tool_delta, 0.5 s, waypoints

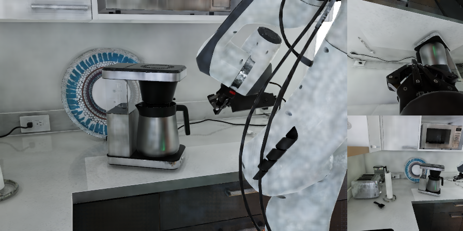R 144 259 1066, -28 72 64, -90 3 -43, 0. Camera 464, 0 25 97, 100 0 0

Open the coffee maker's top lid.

R487514497473490490501
